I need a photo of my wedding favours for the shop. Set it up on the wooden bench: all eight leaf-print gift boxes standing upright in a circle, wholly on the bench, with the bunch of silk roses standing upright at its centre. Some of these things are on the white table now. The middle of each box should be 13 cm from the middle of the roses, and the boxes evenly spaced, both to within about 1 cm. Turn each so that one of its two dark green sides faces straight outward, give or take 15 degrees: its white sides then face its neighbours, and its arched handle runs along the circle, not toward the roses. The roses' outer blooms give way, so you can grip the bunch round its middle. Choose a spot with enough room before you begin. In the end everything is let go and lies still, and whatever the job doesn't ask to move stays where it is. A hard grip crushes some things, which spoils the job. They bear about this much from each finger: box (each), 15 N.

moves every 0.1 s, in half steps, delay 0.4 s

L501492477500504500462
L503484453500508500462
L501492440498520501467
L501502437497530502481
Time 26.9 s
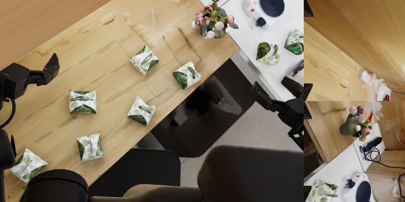C571 R637679315481557580598503522108e624666190 L469681324526557578595500469108e462665195

L493512446495532504495e447442462
L497512455494534502500e442446478
L493512460494536505500
L495508466495536504500
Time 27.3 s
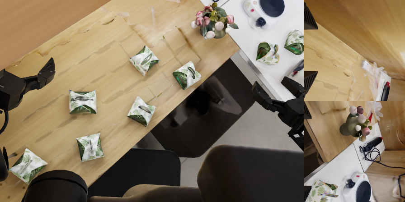C571 R637679315481557580598503522108e624666190 L471679313539557572588500452071e458658188

L495508469497534502500
L496508471497534502500
L497510475495534504500
L498508477498536504500
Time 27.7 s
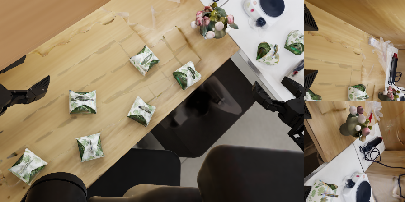C571 R637679315481557580598503522108e624666190 L471680305556560557571500430071e448650186

L500508476498536504500
L499508478497534502500
L499506481498536504500
L500506483498536504500
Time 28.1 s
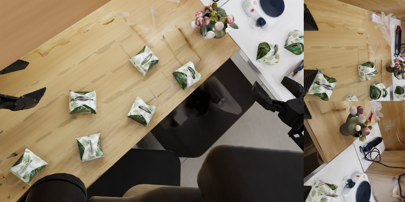C571 R637679315481557580598503522108e624666190 L472681300567562542553500415071e440646190

L503506483500536503500
L503506483500534503500
L501504492498520501500
L503504498500508500500
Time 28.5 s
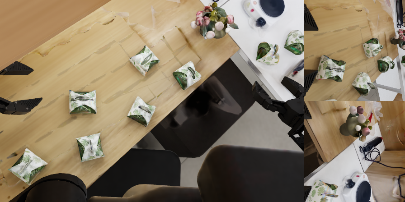C571 R637679315481557580598503522108e624666190 L472682295573564522529500404071e433643197

L506508495500506500500e486482508
L508508494498508501500e483476510
L509512491498508501500
L510512493500508500500
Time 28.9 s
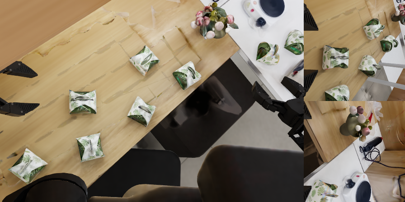C571 R637679315481557580598503522108e624666190 L472683293575565510513500401071e429640204

L505508496
L502502499
hold
hold
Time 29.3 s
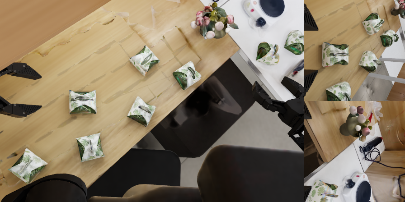C571 R637679315481557580598503522108e624666190 L474685291575565505507500400071e427638205

L526504496
L551510492
L562526490
L558538495
L556542496
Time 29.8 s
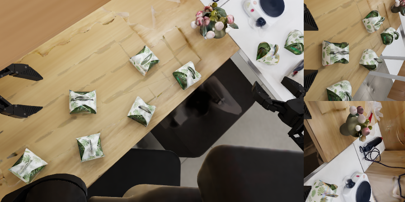C571 R637679315481557580598503522108e624666190 L476685292575566506507500400071e427638205

L554540500
L554542500
L554542500
L550540501499502498495
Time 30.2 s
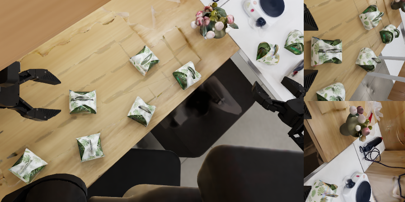C571 R637679315481557580598503522108e624666190 L488692291575566506507500400071e428640206

L543534501499502498495
L523520501498502501491
L517514500498500501491
L518516504500500500491
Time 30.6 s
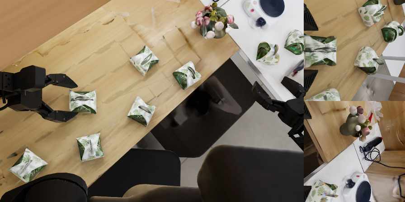C571 R637679315481557580598503522108e624666190 L499701291576565505507500400070e428642208

L513510501500500500491
L503504500500500500491
L500502500500500500491
L500502500500500500491
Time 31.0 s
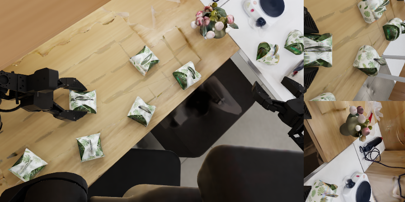C571 R637679315481557580598503522108e624666190 L503704291575566504506499400060e429644211

L500472500500500500495
L500442500500500500495
L500456500501500502495
L500486500501500502506
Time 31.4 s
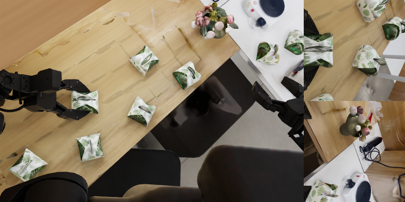C571 R637679315481557580598503522108e624666190 L504705291575565504506499400056e429644211

hold
hold
hold
L490500517500486500500
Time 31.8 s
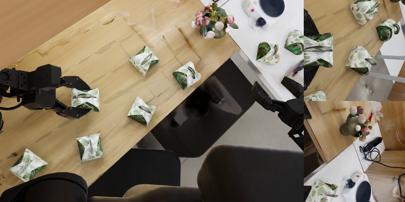C571 R637679315481557580598503522108e624666190 L504698291575566504506500400056e428643210

L480500534500472500500
L478500541499466498500
L476498542499466498500
L476498542502466499500
L477498544502466499500
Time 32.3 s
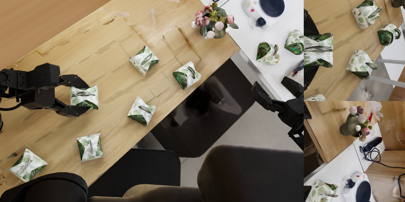C571 R637679315481557580598503522108e624666190 L502698295574566512516500401056e429643208

L478498541500466500500
L477496544500466500500
L478494545502466499500
L478496545502466499500
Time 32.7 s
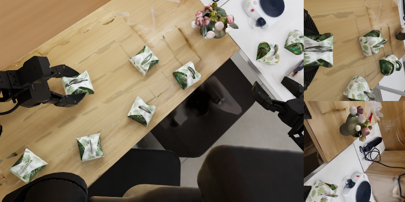C571 R637679315481557580598503522108e624666190 L496698305568566533544499410056e434647203

L480500544502466499500
L480504544502466499500
L489512533500478497500
L493518525500488497500
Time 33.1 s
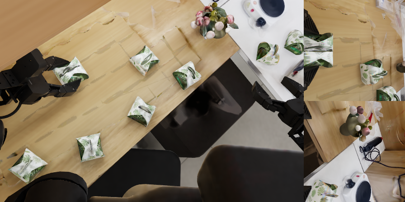C571 R637679315481557580598503522108e624666190 L491699313558566547563499422056e438651201

L493522515
L499520506
L501516502
L501514502
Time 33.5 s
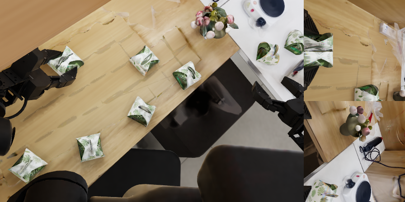C571 R637679315481557580598503522108e624666190 L487701320550566557576499435056e443656201

L501508502500500500515
L501502502500500500515
L498496501500500500511
L498492501500500500505
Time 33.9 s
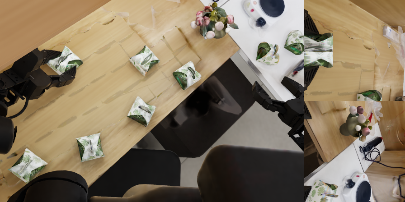C571 R637679315481557580598503522108e624666190 L487705321549566557576499435056e444657201

L493472493
L488454484
L479440478
L477432475
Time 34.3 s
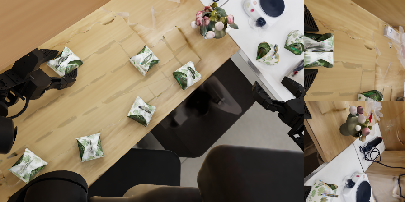C571 R637679315481557580598503522108e624666190 L487704321549566557576499435069e444656200

L474428472
L474426472
L483456483
L492486496
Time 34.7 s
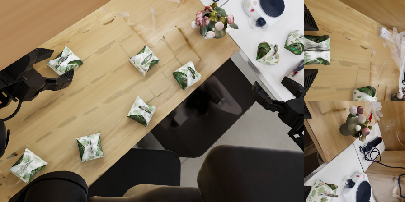C571 R637679315481557580598503522108e624666190 L484693317550566557576499435070e443654198

hold
hold
hold
L502500496e501498494
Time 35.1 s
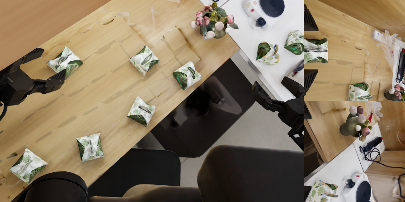C571 R637679315481557580598503522108e624666190 L480684313549566557576500435070e442651195

L503502488502504499500e502492486
L504506478503508500500e501484474
L503512463500510500500e501474464
L506514451502514499500e503466456
L505514439502516499500e504456448
L504516428500518500500e503446446
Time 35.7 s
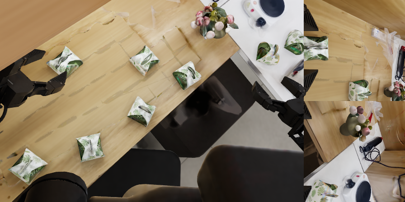C571 R637679315481557580598503522108e624666190 L481684311551565556574500433070e443649191

L504514418498520501500e503438446
L505512408498522501500e506432446
L503508402500524503500e505426449
L502506397498526504500e504422455
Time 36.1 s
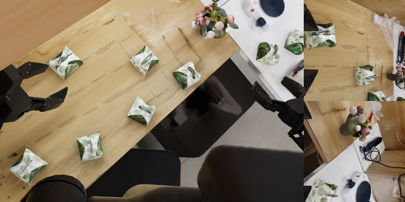C571 R637679315481557580598503522108e624666190 L484685299559563551565501424070e443641182

L502502394497526502500e505422462
L500498398497524502500e505424469
L499496404495522504500e505428476
L501494416495520504500e504436482
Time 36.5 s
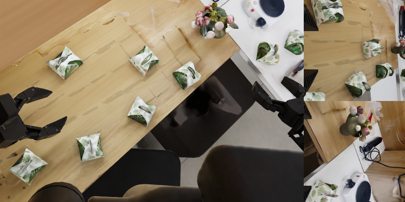C571 R637679315481557580598503522108e624666190 L485686279567564539549502413070e444627172

L498494430497518502500e503448490
L498494447497514500500e501462494
L498496467497508500500e502476496
L498498487e502490499
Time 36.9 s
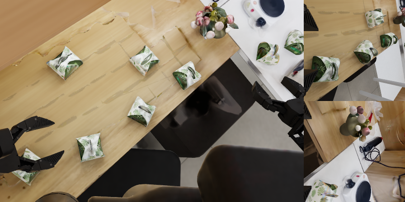C571 R637679315481557580598503522108e624666190 L486685260571565526534501406070e445614167

hold
hold
hold
hold
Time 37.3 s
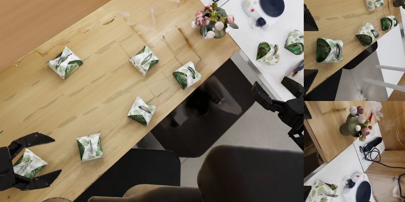C571 R637679315481557580598503522108e624666190 L486684252573565520527499404070e445608166

L517518507
L535534511
L548538515
L551538515
L551536515
L551536515502502499500
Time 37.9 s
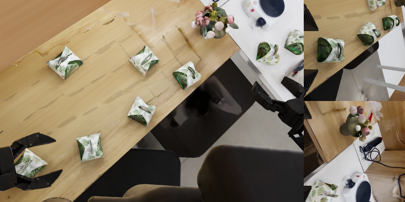C571 R637679315481557580598503522108e624666190 L490689253572566520528499404070e444610167

L551538515
L549536514
L544532513502502499495
L538528512500502500495
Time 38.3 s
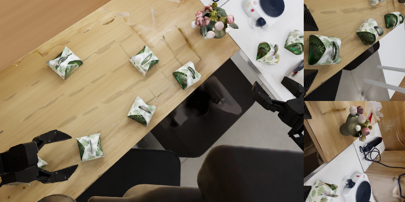C571 R637679315481557580598503522108e624666190 L498696256572566520527499404070e441615171

L527522510500500500491
L521514509502500499491
L511508505500500500491
L504504502500500500491
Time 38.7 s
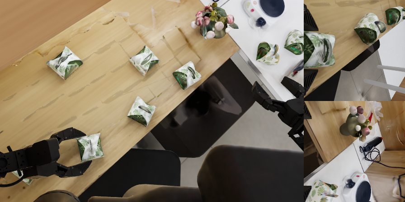C571 R637679315481557580598503522108e624666190 L507703258572566519526499404067e439621174

L501502502500500500491
L500502503500500500491
L500472503500500500491
L500442503501500502495
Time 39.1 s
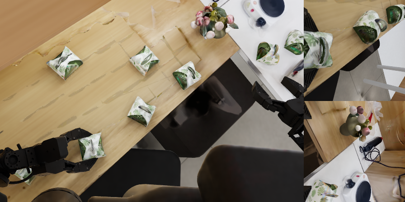C571 R637679315481557580598503522108e624666190 L509705259573566519526499404058e438624176

L501456502503500500495
L500486500500500500495
L500498500500500500506
hold
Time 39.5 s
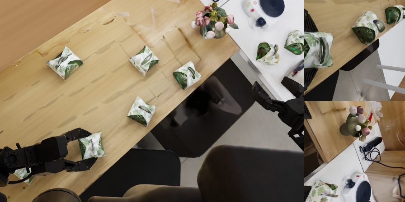C571 R637679315481557580598503522108e624666190 L509699259573566519527499404056e438623175

hold
hold
hold
hold
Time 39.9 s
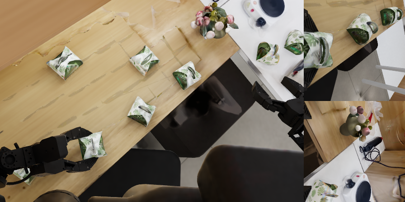C571 R637679315481557580598503522108e624666190 L509698259573566520526500404057e440620173

L485500513500484500500
L467500526500470500500
L460500529499464498500
L459500532500464500500
L459502532498464501500
L461502531498464501500
L461504531500464500500
L462506530499464498500
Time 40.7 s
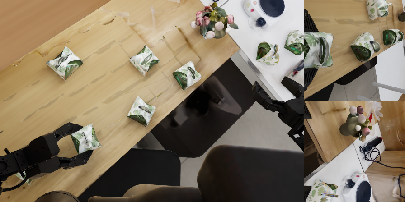C571 R637679315481557580598503522108e624666190 L502697266566565537549500413057e447619167

L472516526499472498500
L481522521502482499500e494508505
L488526511500490500500e479504512
L497526500
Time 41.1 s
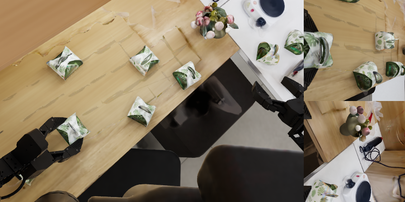C571 R637679315481557580598503522108e624666190 L493699272553566553570499429057e454620163

L502522499
L501516502
L501508502502500499514
L501502502502500499514
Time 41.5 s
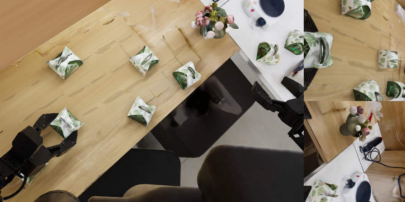C571 R637679315481557580598503522108e624666190 L490703275549566557576500435057e454621163

L501498502500500500511e486492505
L500494503e485488506
L493474490
L484456482
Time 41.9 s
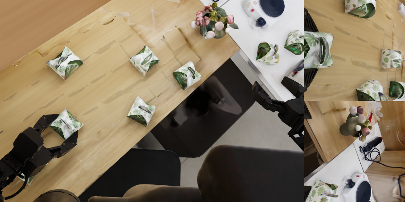C571 R637679315481557580598503522108e624666190 L491705275549566558576500435067e454621163

L480442475
L477434472
L475430469e511408487
L472430468e508398494
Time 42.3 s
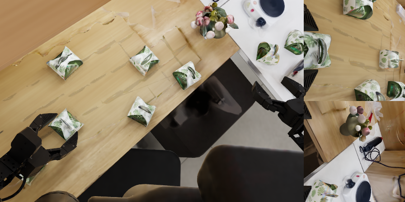C571 R637679315481557580598503522108e624666190 L489700273549565557576500435070e454616162

L482464479
L494492492
hold
hold
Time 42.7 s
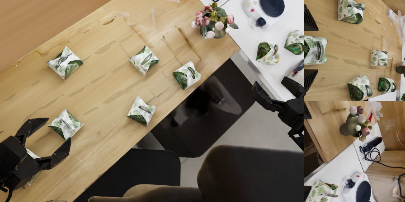C571 R637679315481557580598503522108e624666190 L484684267549565558576500435070e457602159

hold
L503500498500504500500e494502502
L511498495502518499500e481508509
L520494490504534499500e461518518
L522494486507548503500e448526528
L518494477508560504500e438532537
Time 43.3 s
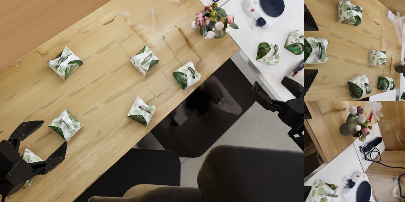C571 R637679315481557580598503522108e624666190 L485684266551565556574499433070e455598160

L505498469509570509500e432536549
L487504462508576514500e429536559
L466506463507578520500e429536566
L442510468506578525500e434532573
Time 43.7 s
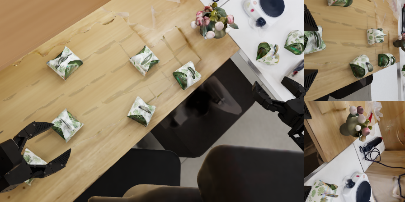C571 R637679315481557580598503522108e624666190 L489682262566564539549502413070e447602165

L422510478506574528500e439528576
L410508491505568531500e446522576
L405504505504558532500e457516571
L413500513504546529500e467512561
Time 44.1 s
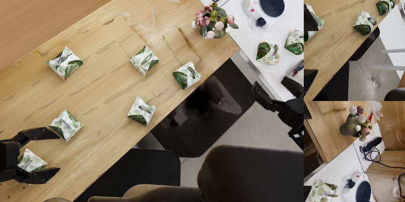C571 R637679315481557580598503522108e624666190 L484684252569573499491508401070e433608178

L431496518504534522500e477506546
L458496513502520513500e487504529
L481498509502506506500e495502511
L494500505
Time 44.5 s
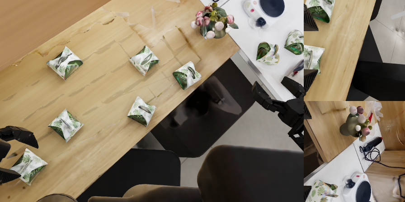C571 R637679315481557580598503522108e624666190 L464685251543586474446501416070e424612192

hold
hold
hold
hold
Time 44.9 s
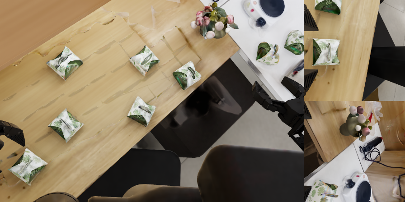C571 R637679315481557580598503522108e624666190 L460684252538588472442499419070e422612195

L507520493
L514542482
L522548476
L524550475e495486506
L525550477e493486510
L523550474
L522542479499502498495
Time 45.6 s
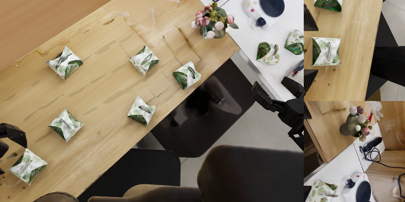C571 R637679315481557580598503522108e624666190 L462691250537589473442499419070e422612195

L520536483499502498495
L515526489499500498491
L510520493499498498491
L505512496500500500491
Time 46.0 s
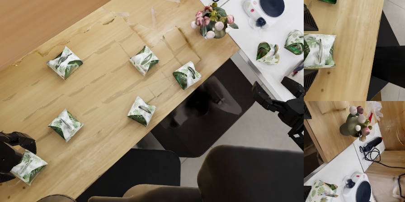C571 R637679315481557580598503522108e624666190 L466702246537589473441500419068e421612197

L503504498500500500491
L502500499500500500491
L502500499500500500491
L502470499500500500491
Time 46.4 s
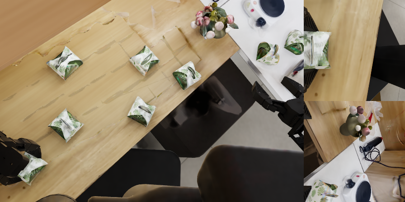C571 R637679315481557580598503522108e624666190 L468705244538588472441500419060e421612198

L502440499500500500495
L500460503500500500495
L498490501500500500495
L500498497498500501506
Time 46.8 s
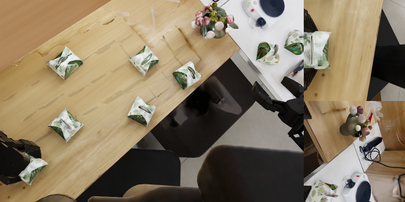C571 R637679315481557580598503522108e624666190 L468701244538588472441500419056e422612196

hold
hold
hold
hold
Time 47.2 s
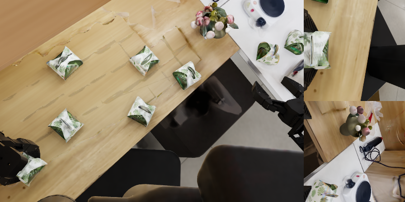C571 R637679315481557580598503522108e624666190 L468698245537588472441500419057e422611195

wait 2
L497500530500488500500
L493500559500478500500
L490502574503474500500
L491500576503474500500
L491500576502474499500
